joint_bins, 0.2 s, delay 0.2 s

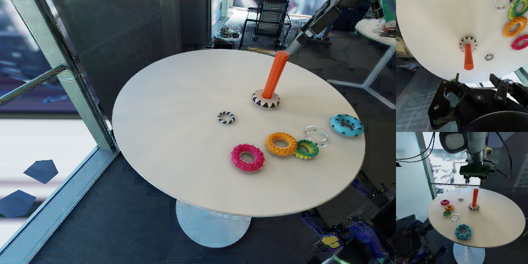R joints 18 4 -27 -125 42 147 -74, 628 -59 250, 43 27 -86, -54 84 -1, 88. Camera 274 497 457, 59 -36 -72, -50 -86 2

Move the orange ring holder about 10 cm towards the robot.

127 129 128 129 130 127 126 255
